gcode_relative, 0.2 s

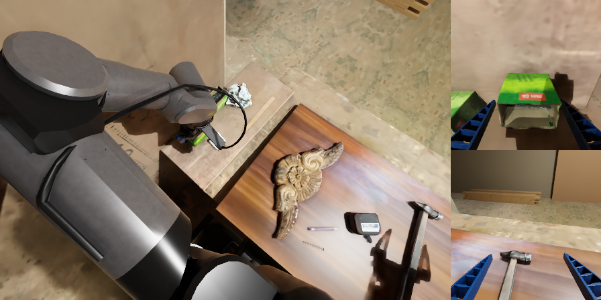R 432 -322 168, 92 24 -30, 25 -97 0, 101. L 233 510 75, 1 12 -99, -100 4 -1, 95. Camera 86 258 726, 23 18 -96, 64 -77 0

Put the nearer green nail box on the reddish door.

T1 G91 G1 X0.0 Y0.0 Z0.0 A0.0 B0.0 C0.0 S101.0
T2 G91 G1 X-0.4 Y0.8 Z-5.0 A0.0 B0.0 C0.0 S92.8
